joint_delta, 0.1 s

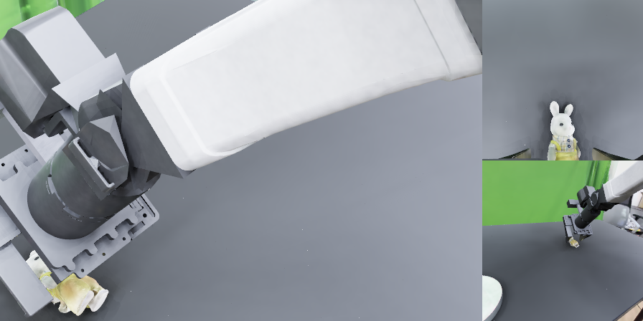R joints -1 131 92 -11 2 1, 549 -13 34, 66 -5 -75, -5 -100 2, 74. Camera 188 237 475, 47 -64 -61, -80 -59 0

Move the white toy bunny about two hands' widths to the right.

R495531519499482489493
